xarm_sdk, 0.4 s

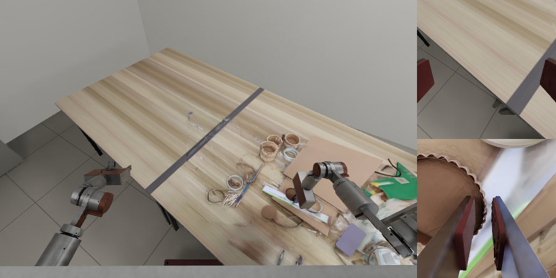R 483 -446 42, 0 -1 -100, -100 3 0, 12. L 558 421 240, 75 1 -66, 2 -100 1, 84. Base. Camera 65 1 1042, 64 0 -77, 0 -100 -1
right.set_servo_cartesian([483.4, -446.5, 42.0, 180.0, -0.4, -91.7])
right.set_gripper_position(126)
left.set_servo_cartesian([557.7, 420.5, 240.5, 179.4, -48.5, 1.5])
left.set_gripper_position(850)
base.move(0.0, 0.0, 0.0)

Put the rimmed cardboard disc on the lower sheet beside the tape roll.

right.set_servo_cartesian([483.1, -440.5, 49.4, 179.9, -0.1, -91.4])
right.set_gripper_position(208)
left.set_servo_cartesian([557.7, 420.7, 240.5, 179.4, -48.4, 1.5])
